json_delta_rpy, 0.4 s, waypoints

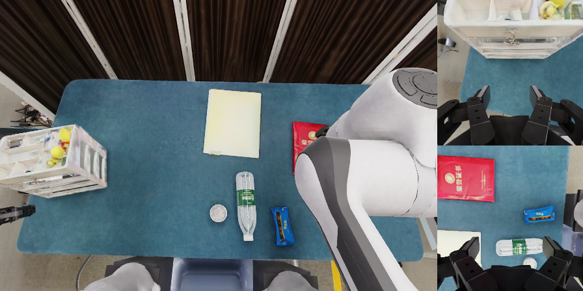R 329 -250 306, -2 -2 -100, -100 -1 2, 85. L 197 491 243, 26 7 -96, 24 -97 0, 55. Camera 166 -14 856, 36 1 -93, 5 -100 1

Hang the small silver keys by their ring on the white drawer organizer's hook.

{"left": {"position": {"x": -1.6, "y": -3.8, "z": -1.1}, "rotation": {"roll": -0.3, "pitch": 0.3, "yaw": -1.1}, "grip": 0.65}}
